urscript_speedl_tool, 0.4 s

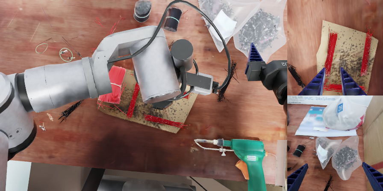R 299 641 167, -3 59 81, 100 0 4, 103. L 83 810 96, 23 97 -5, -16 -1 -99, 31. Camera 867, 3 99 10, 100 -3 0

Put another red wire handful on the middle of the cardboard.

speedl(in_tool([0.000, 0.000, 0.000, 0.00, 0.00, 0.00]), a=5) # right
rq_move(0) # right
speedl(in_tool([0.017, -0.010, 0.046, -0.09, 0.06, 0.47]), a=5) # left
rq_move(176) # left
